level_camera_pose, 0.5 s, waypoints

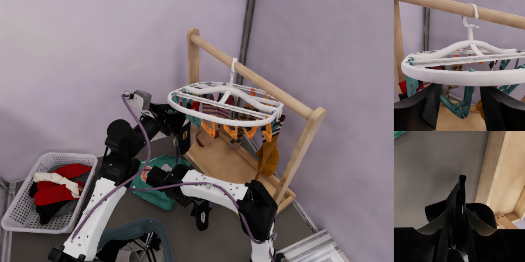R -29 868 448, 12 88 47, 66 -42 62, 17. L -57 514 549, 66 -29 70, 67 -21 -71, 50. Camera 1013, -1 74 67, 100 1 0
R493717362512588547566458562017 L486628387566471570567479429050

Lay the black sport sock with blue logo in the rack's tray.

R493713362505586551569460560000 L486628387565471570567479429050
